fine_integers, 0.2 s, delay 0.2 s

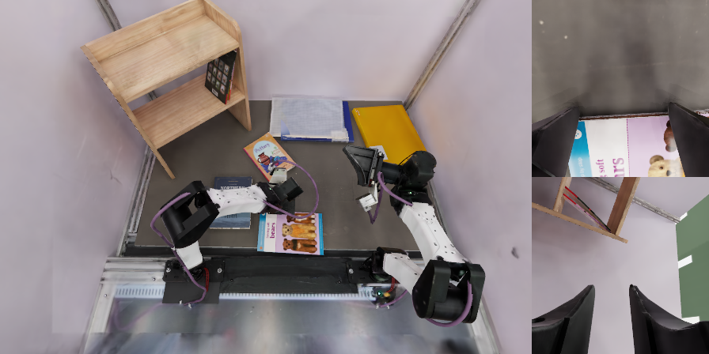R 278 -171 307, 26 97 1, -44 11 89, 31. L 226 29 19, 49 -7 -87, -7 -100 4, 83. Camera -153 45 938, 48 2 -88, 1 -100 -2
27840,-17131,30701,-1922,18990,18076,3144,22636,2893,1889,29844,-890,7926,8305

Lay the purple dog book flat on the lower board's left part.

27822,-17131,30694,-1916,18992,18076,3246,21167,4702,2233,30645,-123,7245,8412
